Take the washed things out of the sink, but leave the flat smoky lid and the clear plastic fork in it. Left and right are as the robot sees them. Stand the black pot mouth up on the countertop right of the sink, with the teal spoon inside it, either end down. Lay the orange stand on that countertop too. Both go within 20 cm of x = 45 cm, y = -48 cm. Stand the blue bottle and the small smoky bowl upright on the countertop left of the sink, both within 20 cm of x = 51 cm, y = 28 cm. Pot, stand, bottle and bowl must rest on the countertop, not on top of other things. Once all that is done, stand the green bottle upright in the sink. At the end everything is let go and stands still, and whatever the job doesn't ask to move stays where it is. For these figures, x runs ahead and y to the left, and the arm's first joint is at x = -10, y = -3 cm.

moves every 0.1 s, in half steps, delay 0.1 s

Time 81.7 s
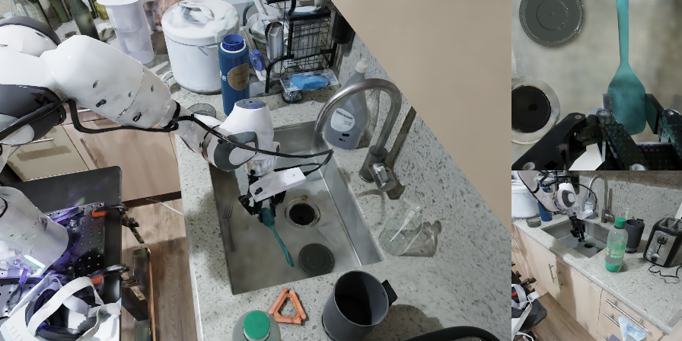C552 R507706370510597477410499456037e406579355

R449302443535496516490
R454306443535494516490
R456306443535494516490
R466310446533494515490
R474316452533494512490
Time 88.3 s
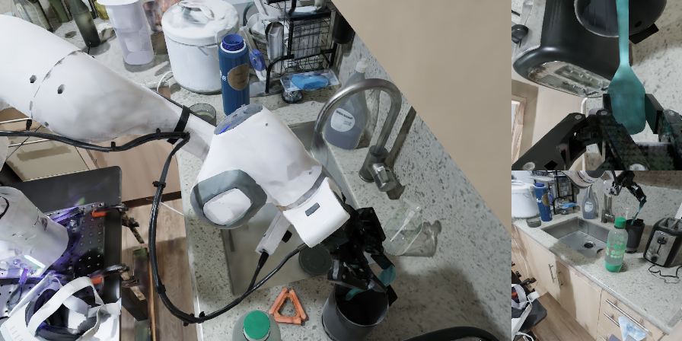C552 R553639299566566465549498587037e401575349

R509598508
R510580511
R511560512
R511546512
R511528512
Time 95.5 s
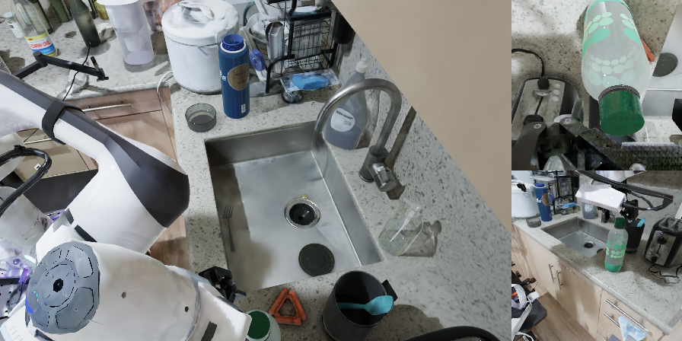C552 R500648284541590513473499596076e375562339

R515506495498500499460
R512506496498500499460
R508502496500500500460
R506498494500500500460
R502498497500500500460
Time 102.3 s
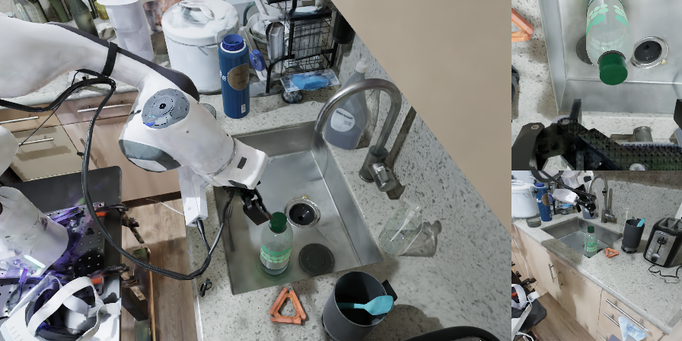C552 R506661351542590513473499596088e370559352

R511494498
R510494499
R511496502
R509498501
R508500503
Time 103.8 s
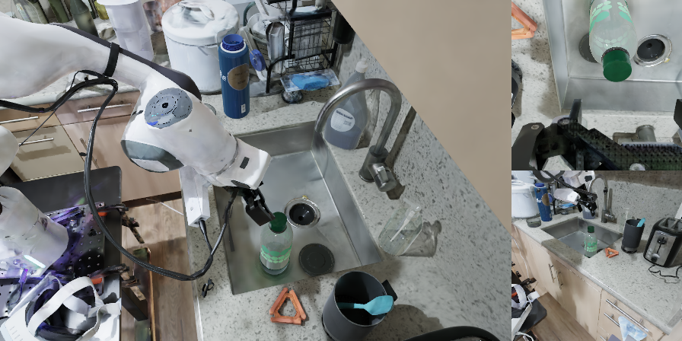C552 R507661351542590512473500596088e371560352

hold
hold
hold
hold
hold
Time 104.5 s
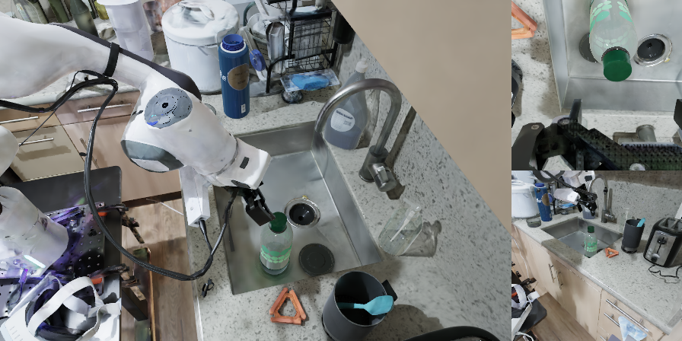C552 R507660351542590512473500596088e371560352

done
